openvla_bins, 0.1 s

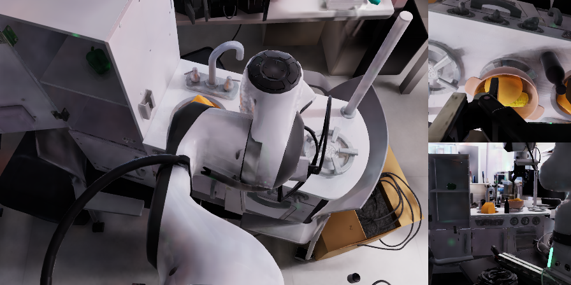R 99 8 802, 7 29 95, -99 -8 9, 70. Camera 904, 0 -45 -89

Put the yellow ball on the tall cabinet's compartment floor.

133 121 133 128 129 130 201
